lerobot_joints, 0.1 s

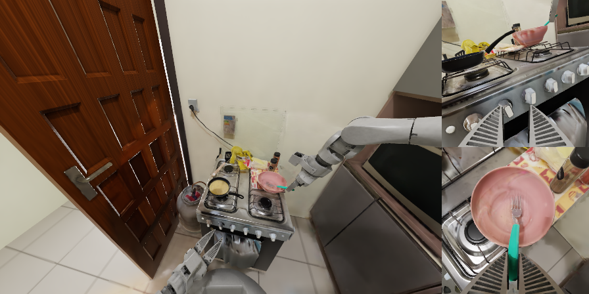R joints 73 -75 -141 -110 82 -53 8, 501 -340 125, 24 14 -96, 60 -80 4, 14. L joints 85 33 26 -89 4 -34 3, 339 41 -24, 77 -60 -22, -64 -74 -21, 38. Base. Camera 51 25 665, 85 -1 -53, 0 -100 0
{"right_j1.pos": 73.4, "right_j2.pos": -74.5, "right_j3.pos": -140.6, "right_j4.pos": -109.9, "right_j5.pos": 81.7, "right_j6.pos": -53.3, "right_j7.pos": 7.8, "right_grip.pos": 12, "left_j1.pos": 84.5, "left_j2.pos": 33.0, "left_j3.pos": 26.2, "left_j4.pos": -89.0, "left_j5.pos": 3.8, "left_j6.pos": -33.6, "left_j7.pos": 2.7, "left_grip.pos": 32, "forward.pos": 0.0, "left.pos": 0.0, "turn_left.pos": 0.0}

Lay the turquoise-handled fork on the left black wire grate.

{"right_j1.pos": 73.4, "right_j2.pos": -74.5, "right_j3.pos": -140.6, "right_j4.pos": -109.9, "right_j5.pos": 81.7, "right_j6.pos": -53.3, "right_j7.pos": 7.8, "right_grip.pos": 7, "left_j1.pos": 84.5, "left_j2.pos": 33.0, "left_j3.pos": 26.2, "left_j4.pos": -89.0, "left_j5.pos": 3.8, "left_j6.pos": -33.6, "left_j7.pos": 2.7, "left_grip.pos": 33, "forward.pos": 0.0, "left.pos": -0.1, "turn_left.pos": 0.0}
